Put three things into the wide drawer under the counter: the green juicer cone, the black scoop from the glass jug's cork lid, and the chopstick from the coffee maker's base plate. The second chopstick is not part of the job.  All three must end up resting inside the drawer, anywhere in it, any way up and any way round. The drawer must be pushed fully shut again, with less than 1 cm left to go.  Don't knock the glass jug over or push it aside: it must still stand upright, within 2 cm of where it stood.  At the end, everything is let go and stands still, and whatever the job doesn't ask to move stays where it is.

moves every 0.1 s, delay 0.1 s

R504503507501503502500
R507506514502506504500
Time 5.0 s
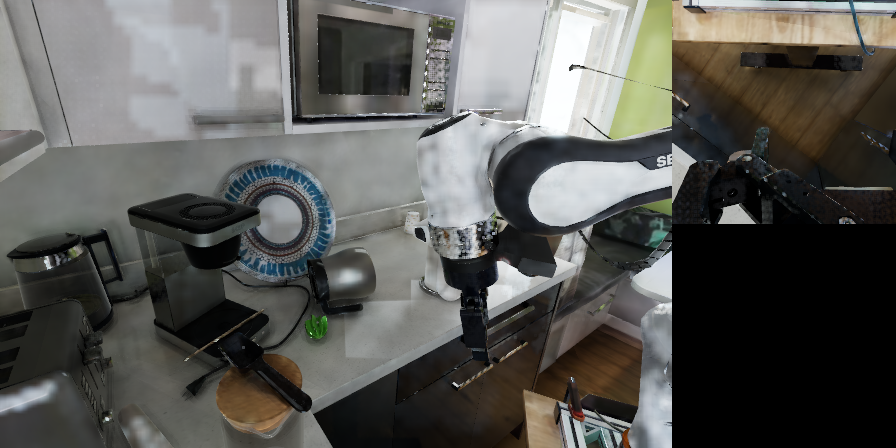C521 R558590356529596498462509408087e653509324

R513510526503511507500
R518512536504515510500
R523514542505517511500
R525514544506518512500
R526515543506518512500
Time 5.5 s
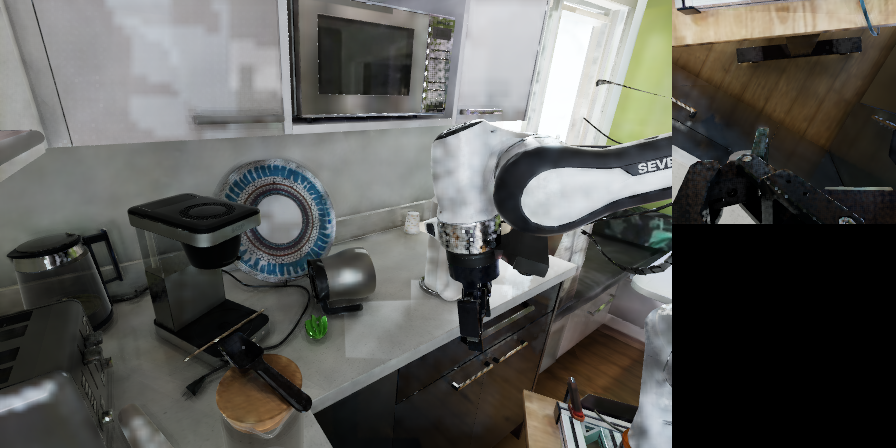C521 R563595367520598495446506416087e657511321

R526515541506518512500
R525515541505518512500
R525515541505518512500
R525515541504518512500
R525515541504518512500
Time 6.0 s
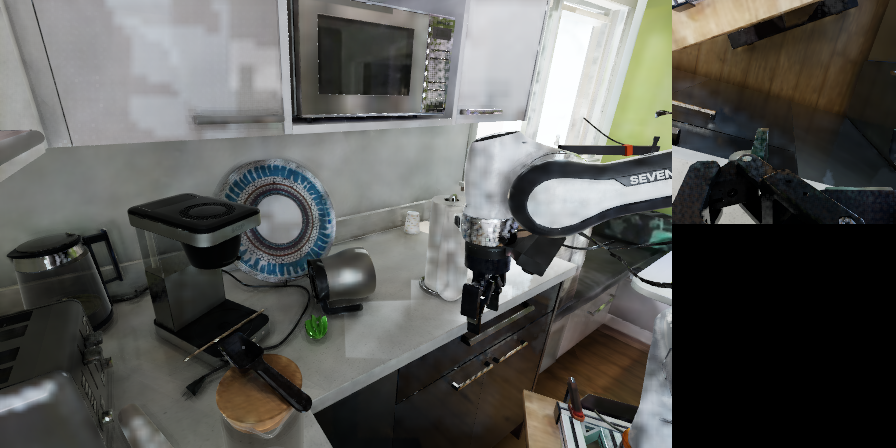C521 R571601382505600495428500430087e663514315

R525515541503518512500
R526515540502518511500
R526515540501518511495
R526514540501518510495
R526515540501517510491
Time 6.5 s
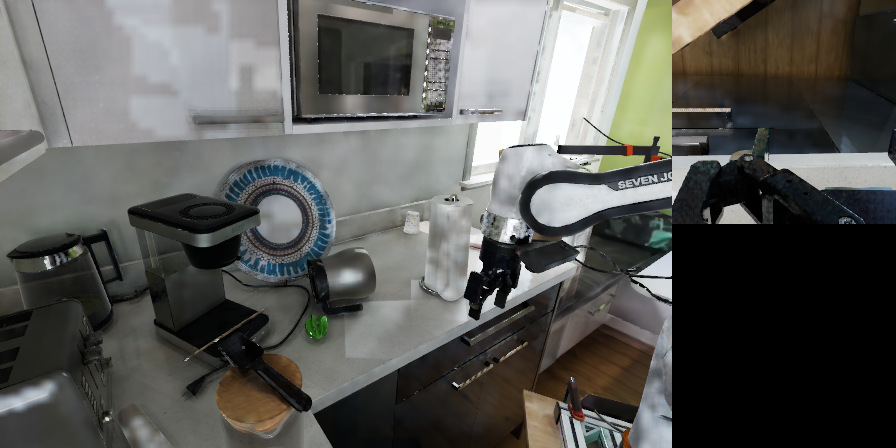C521 R579607396490599494414488450082e664516312

R526515541500517510495
R527517541500517510491
R527518541499516510495
R528519540499516510491
R528520538499516511495
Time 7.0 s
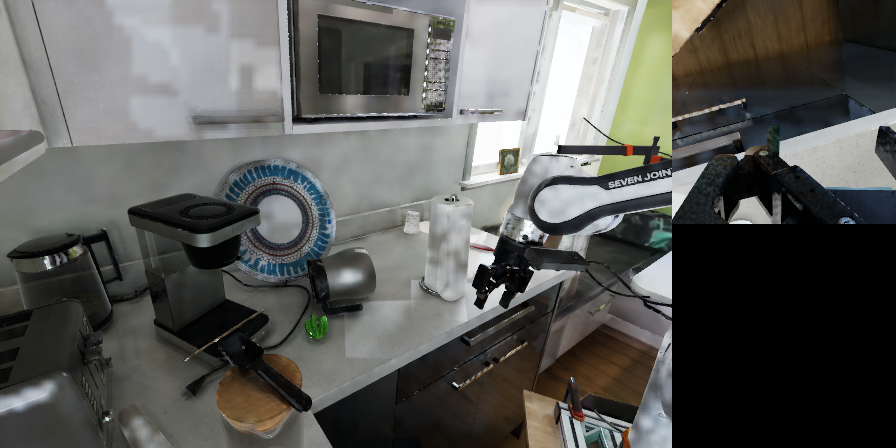C521 R589612410476597497407476471071e663515313

R527521537499516512491
R528521535500517513495
R529522533501517513491
R530522532501517513495
R532523530502517514491
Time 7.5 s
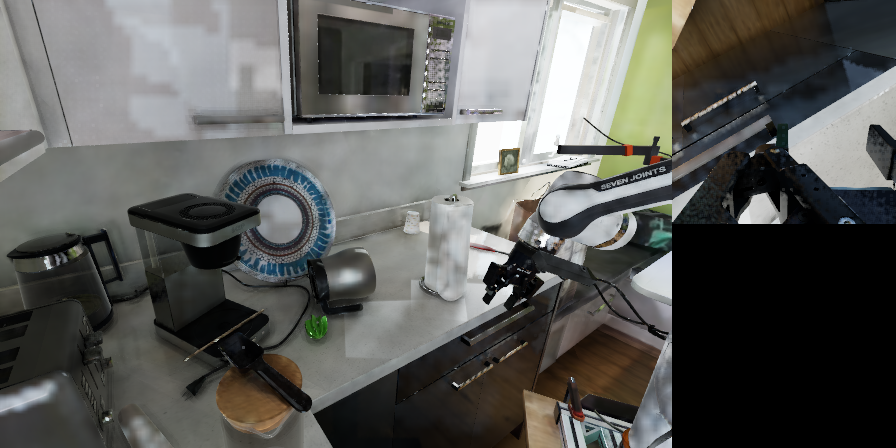C521 R599620423461592503408461492056e662513317

R533523529502517515495
R533524527503517515490
R532524526504517516494
R530524525504516516490
R530525525504515516495
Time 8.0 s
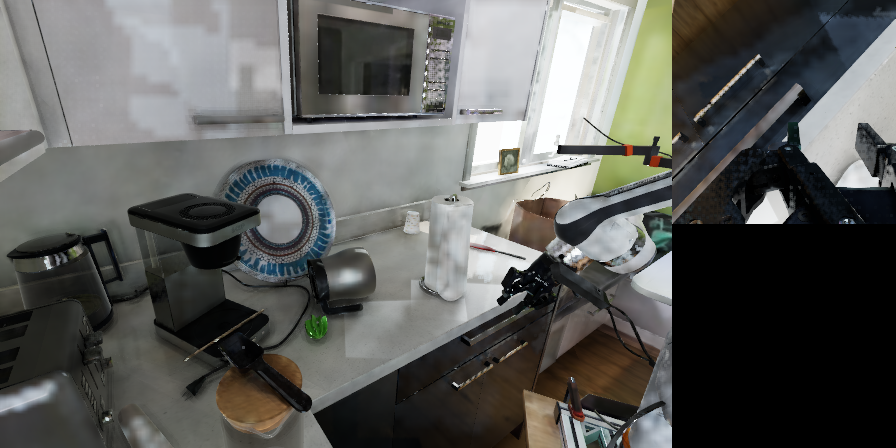C521 R613628433446582516418444511045e666514323

R530524525503515516491
R531523526503515517495
R532521528503514517491
R531519529503513518500
R530518530504513520500
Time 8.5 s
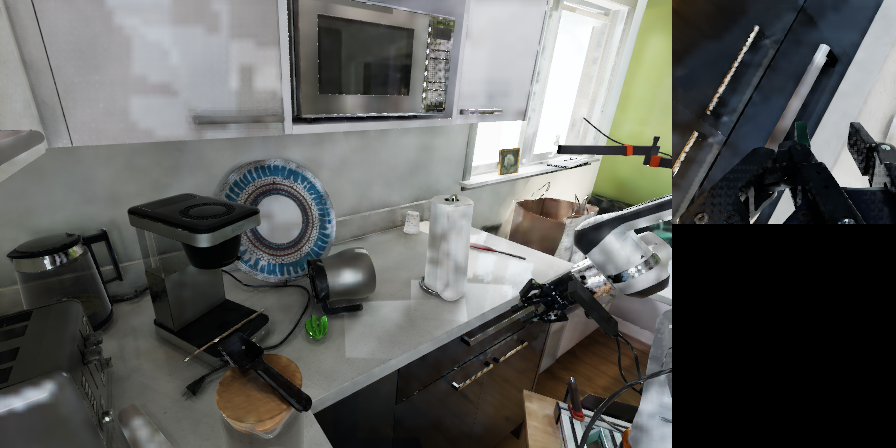C521 R626639439435571528434429525031e678521331

R530517531504513521500
R529517531504513522500e552551508
R529517531504512522500
R528518531503511522500
R525516530503509521500
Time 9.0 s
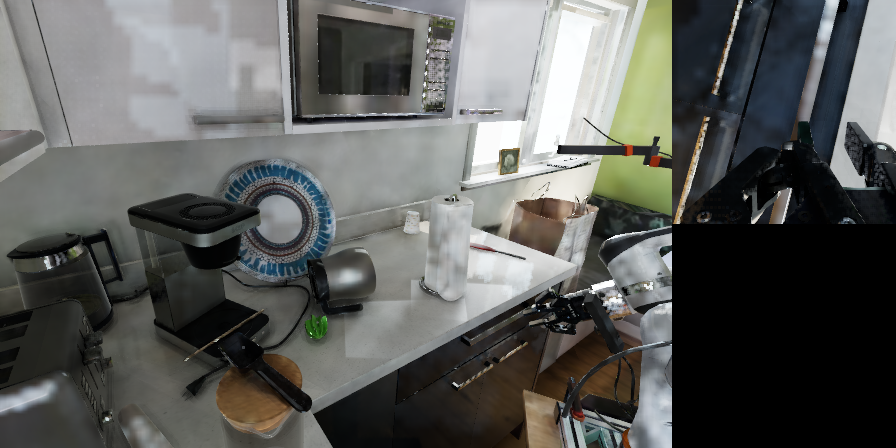C521 R639648447427555540456417534031e692534334

R519512526503507518500
R515511525503505514500
R511509523503503511500
R509509521503502509500
R508508518503502508500
